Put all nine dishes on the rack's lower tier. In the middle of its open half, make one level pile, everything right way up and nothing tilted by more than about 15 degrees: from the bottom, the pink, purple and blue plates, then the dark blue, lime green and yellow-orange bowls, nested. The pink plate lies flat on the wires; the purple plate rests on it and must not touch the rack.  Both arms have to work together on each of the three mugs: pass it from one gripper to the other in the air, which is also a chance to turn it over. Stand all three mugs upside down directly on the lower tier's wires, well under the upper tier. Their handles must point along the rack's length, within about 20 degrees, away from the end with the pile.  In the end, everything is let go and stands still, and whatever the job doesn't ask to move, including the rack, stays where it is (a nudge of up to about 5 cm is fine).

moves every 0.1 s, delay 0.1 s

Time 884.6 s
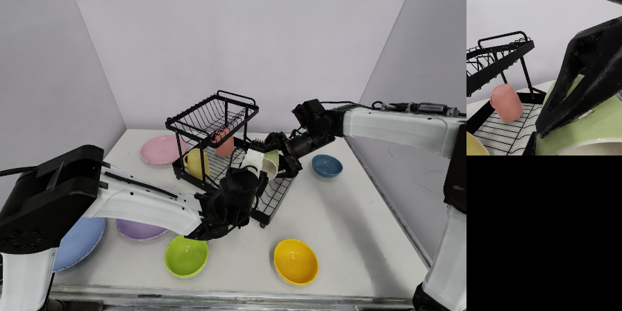C541 R524601353413546481451414516081 L519598358520509598596520479005

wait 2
R499496500502500501490 L500504499500500501529
R498492501503499502490 L499508499499500503529
R497490501504499503490 L499511498498500504525
R495483501505498506490 L499519498497500508500
R495483501505498506490 L497518491497500509500
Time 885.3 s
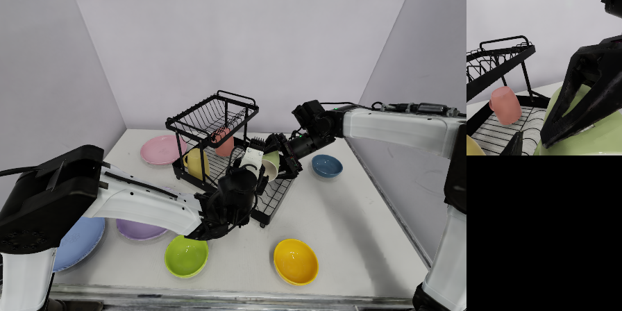C541 R525602353414548482449415517081 L519596358520506598596517479033

R495483501505498506490 L496518485497500509500
R496483501504498506490 L494518478497500509500
R496482501504498506490 L493515475497500509500
R496482501504497506490 L495509474497500507500
R496482501504497506490 L495505477497500506500
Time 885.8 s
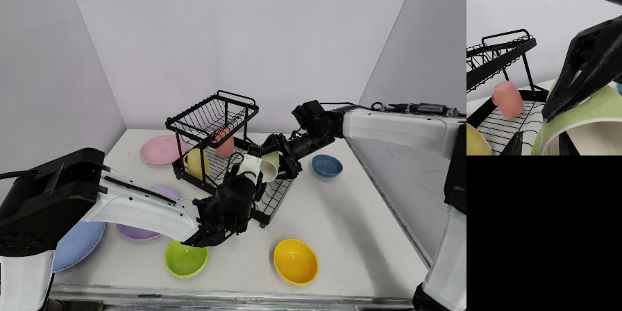C541 R525602353414548483449415516081 L518598353520508598596519479033

R496483500504498506490 L494506482497499506500
R496484501504498506490 L494510485497499507500
R496485501503498505490 L495514486497500509500
R497491500501498504490 L495515485497500509500
R498497500 L495514484497500509500
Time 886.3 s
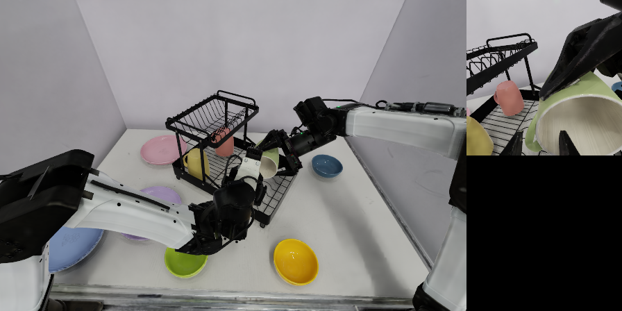C541 R524597353412545483453413512081 L517597349519507598597517480033

L496512486497500508500
R500504501 L497511489498500508500
R501504501 L497512492498500509500
R501504501 L497514493497500509500
R501504501 L498514493497501509500
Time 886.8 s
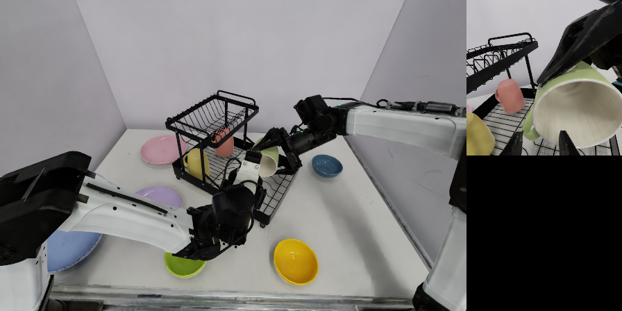C541 R523597353412543482454412512081 L516596347518507598597516481033

R501504501 L498514493497501509500
R501504501 L498513494498501509500
R501504501 L499511496498500508500
R501504501 L499509498498500507500
R501504501 L499506500499500505500
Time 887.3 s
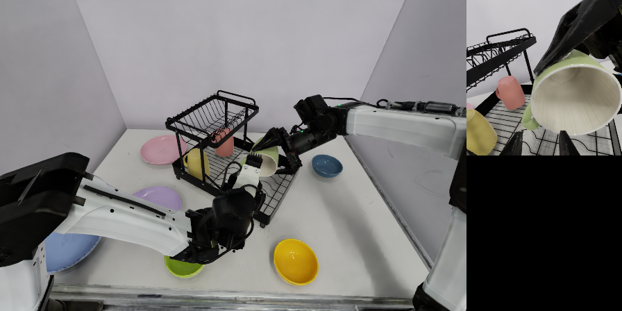C541 R523597353412543482454412511081 L516599346519510598596521480033

R500504501 L499503501
R500504500
R500504500
R501504500
R501503500
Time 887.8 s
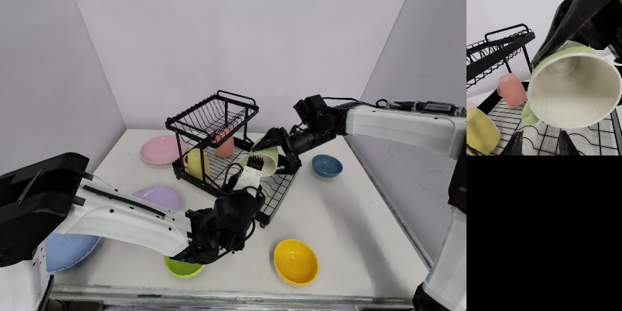C541 R523597353412543482454412512081 L516600345519511598595524479033

R501502499
R500501499
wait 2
R501502502503500499490 L495500502499501502500
R501504504506500499490 L490501503499503504500
R502507508514499498490 L478504507497506509500
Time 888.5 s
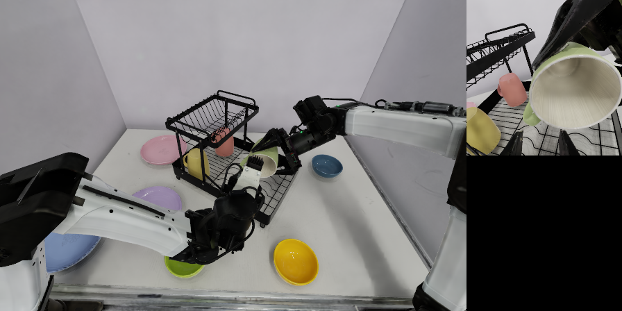C541 R523597353412544482454412512081 L514600345519511598595524479033

R503511512521499497490 L471507509495509513500
R504515516527499497490 L464511514494511517500
R504517518531499496490 L462513516493513520500
R504511515526500497490 L477514510494511516500
R504505518528500497490 L478518509494512518500
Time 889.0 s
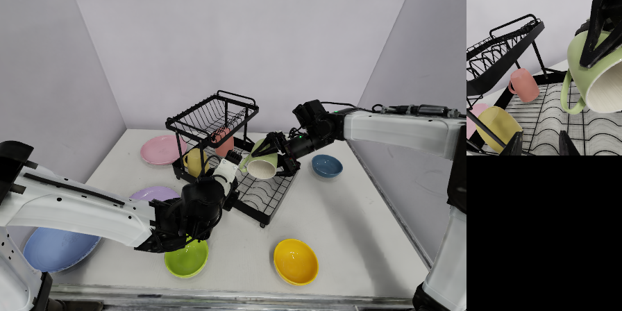C541 R524604356414549488451413494081 L498600349524519595588536470033

R503501519531500498490 L477521508493514519500
R503499516527500498490 L479522507493512517500
R504499517529500498490 L473518511493512517500
R504496519532500498490 L475515511493513517500
R503494517529500499490 L480519508494512516500
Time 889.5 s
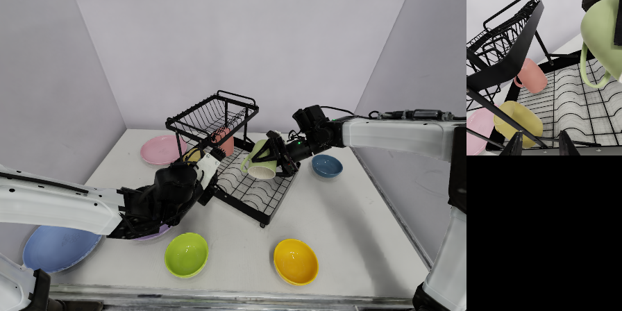C541 R525608360415553496450418474081 L488604352531529590577547458034

R503494518531500498490 L475520511493512517500
R503493521533500498490 L475521511493514518500
R503491518529500499490 L481520507493512515500
R503491519531500499490 L476519510493512516500
R503491521533500498490 L477520510493515516500
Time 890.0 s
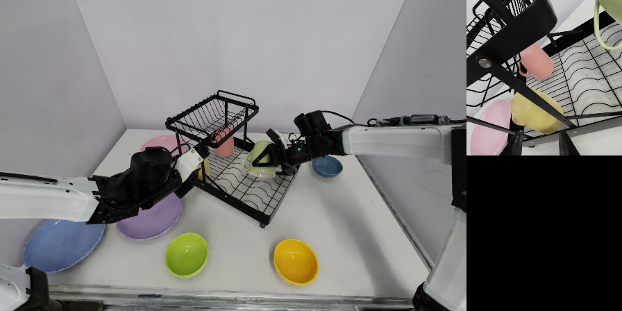C541 R526611364416555505449427455081 L475607358533539586566557450034

R502489519530501499490 L482520507493513514500
R503489521531501498490 L475520512493513515500
R503488523534501499490 L477521510492515516500
R502486521530501499490 L483518508493514513500
R503488521532501499490 L477515513493513513500
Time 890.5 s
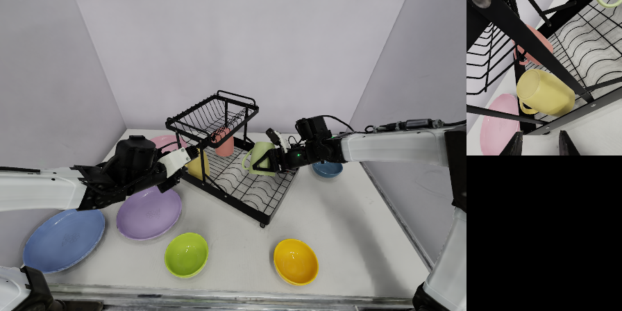C541 R527615367417554515450441437081 L462613362534551579549562439034

R503487523533501499490 L479511514494515513500
R502487522530502499490 L486506513495514510500
R503489522531502499490 L480507518495514511500
R502490525532502498490 L480512518493516512500
R502492522529503499490 L483514516493515511500
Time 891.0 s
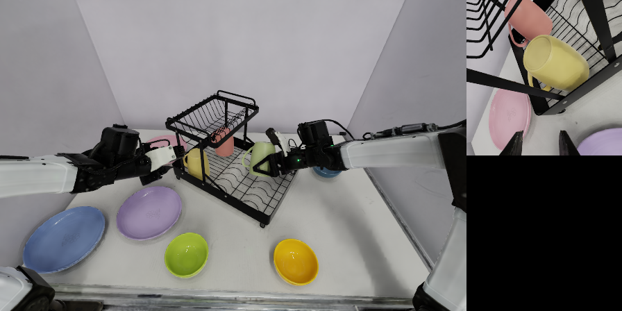C541 R527615371418551524452459423081 L452614367535559573533565432034

R502495523530503498490 L478518518492515512500
R501499524530503498490 L478521516491516512500
R501501523528503498490 L482519515491515510500
R499503524528503498490 L477520519491515511500
R497502524530504498490 L477522519490517511500
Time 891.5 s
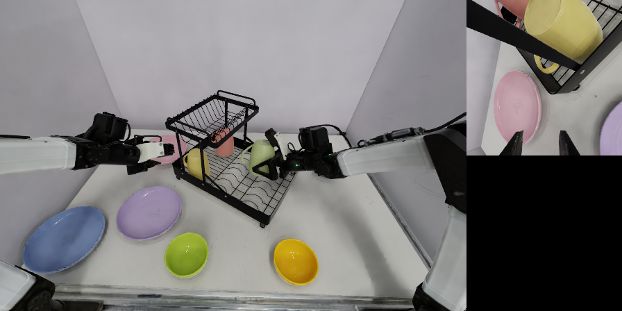C541 R526617375418546533454479414081 L439618375533568566516565426034

R496498523528504498490 L481520517491515509500
R491503522524504499490 L478523519490515510500
R486507522521504500490 L478526517489516510500
R485505521518505501490 L483523516490515508500
R480504524515505502490 L481527518489514509500
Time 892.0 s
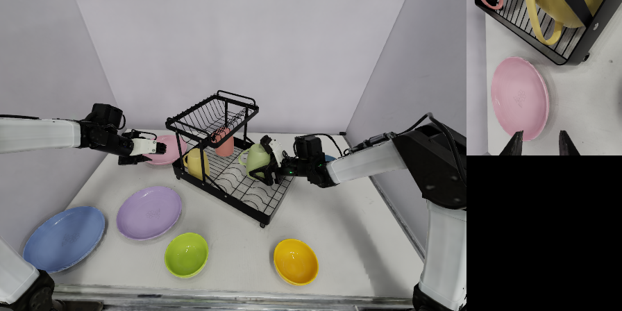C541 R523626379419544538455495411081 L428622385530576557497561421034

R477495528514506503490 L484530515489514508500
R476484532515506505490 L488528515489513507500
R477479531514506505490 L490530512490511505500
R480479528512506505490 L494530506491509503500
R482480526511507504490 L497527505492507501500
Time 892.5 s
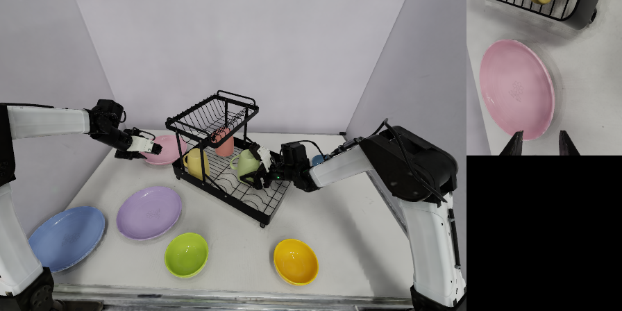C541 R516631384419543539456498410081 L421628391527583549482554418034

R484481523510507504490 L498525504493506500500
R487483520509507504490 L498521505494505500500
R491484517508507503490 L499517503494503499500
R492484517507507503490 L500516503495502498500
R493483517507507503490 L500517502495501498500
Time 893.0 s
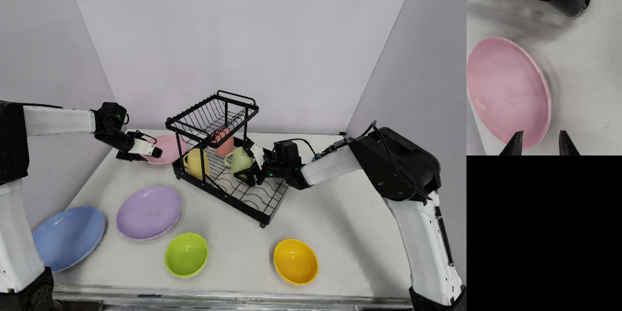C541 R511631387418542540456501410081 L420632393527585546476552418034

R491483518507507504490 L501519503495501498500
R490485517506507503490 L501521504495501497500
R492487515505507503490 L501519504496501497500
R495487513505507503490 L501515504496501497500
R497486511505507503490 L501511504497501497500
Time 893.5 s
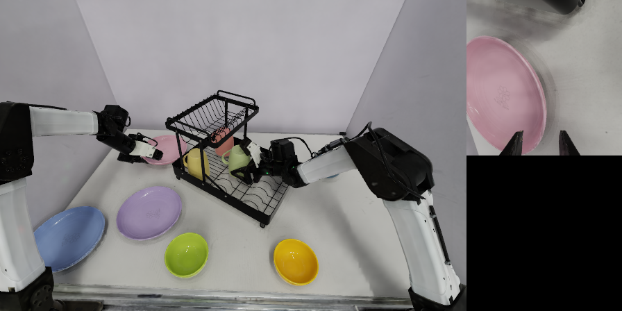C541 R509631389418541541456502410081 L420635392527586544476550417034

R499485512505507503490 L501510504497501497500
R499485512505507503490 L501510504497501497500
R499485512505507503490 L501511504497501497500
R498485511505506503490 L501510502497501497500
R498486509505505503490 L501507499497501498500
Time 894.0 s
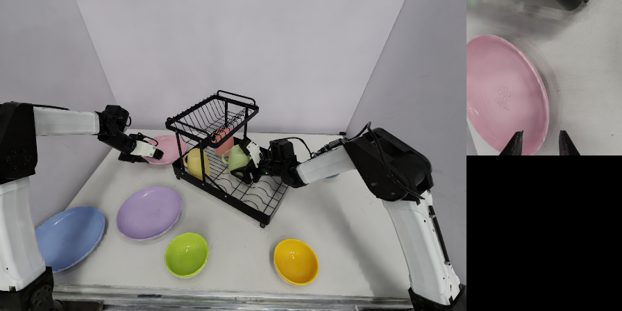C541 R509631390420541543453502412081 L420637394528586543477550416034

R498487507505503503490 L502502498
R499489505504501503490 L502498499
R500493503503500502490 L501499498
R500495501 L500500498
R501498500
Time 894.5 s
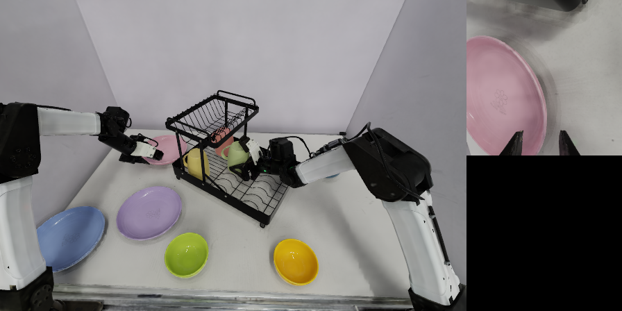C541 R508628391420537547451505413081 L421638394530586542477549416034

hold
hold
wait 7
L500506503
L500513507
L500520510
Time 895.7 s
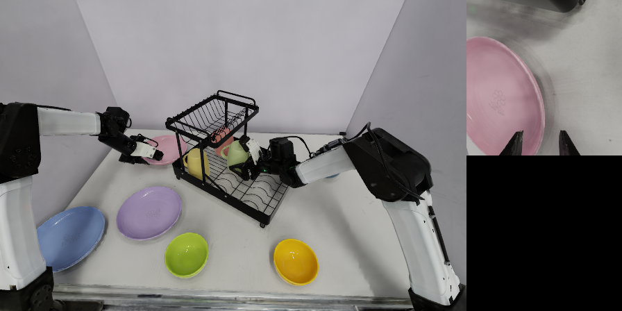C541 R508627391420536547451505413081 L421638393530586541476548416034

L500527513
L500525512
L500520512
L501514512503500500500
L501512512504500500500
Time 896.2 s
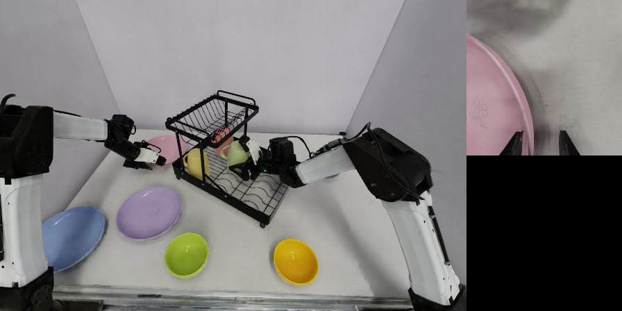C541 R508627391419536547452505413081 L421647395530587539476546415034

L500511510503500500500
L500511508
L500508506
L500508504
L500507503500499500483
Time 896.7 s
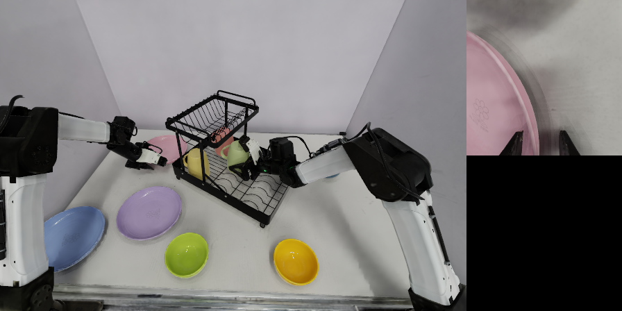C541 R508627391419536547452505413081 L421649398530586542476549416034

L500505502500499500483
R495504503 L500503502500499501471
R489507507 L500499502501500501482
R480511513 L499499499499500501492
R473515519 L499500496498499501494
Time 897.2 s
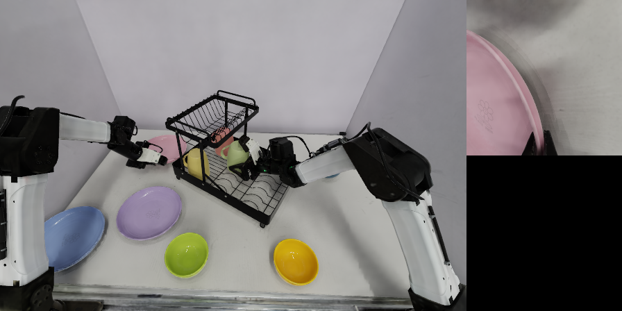C541 R507627393419536547452505413081 L421648399530585543476551417006

R469521519 L499495496498499501494
R469526515 L499490496498499501495
R474526513498502499490 L499476494
R479524513498503499490 L498462491497498500495
R486518511498503499490 L496452483496496499495
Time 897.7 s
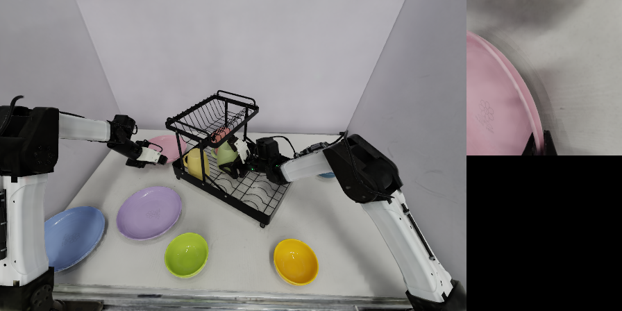C541 R497633398418536545454506411081 L421647399530586541476549416006

R490512510499504500490 L495444475496494499495
R493511508498504500490 L493438471497493498495
R494511505498503499490 L494447481501493498495
R495511504498503499490 L493453476500493498495
R496511503498503499490 L493462470498492498495
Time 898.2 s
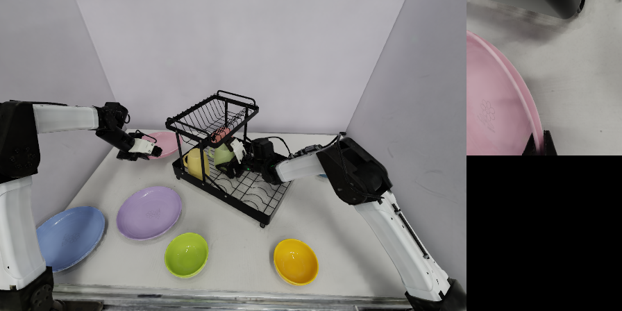C541 R495634400418535546453506412081 L420631392530587539480545413006

R496512502498503500490 L494465460495492498495
R496512502498503500490 L495469468497493499495
R496512502498503500490 L497467467498493499495
R497512502498502499490 L498471463499493500495
R498512500497502499490 L499474454497492500495
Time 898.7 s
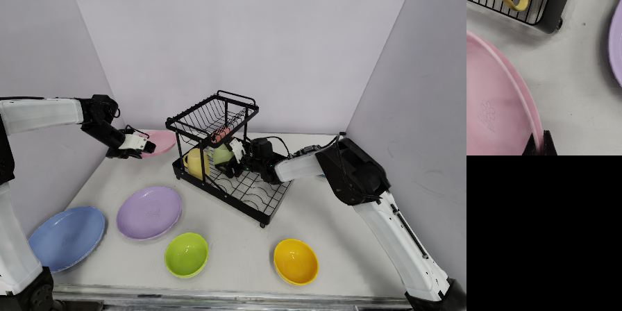C541 R494634401419535547452507413081 L419623380529589535486540409006

R501512499497501499490 L499477463498494501495
R502512498497501499514 L501477465499494501495
R502512498497500498509 L504482463499494502495
R502512497497500498509 L506486453497494502495
R502512497497500498500 L507487461498495502495
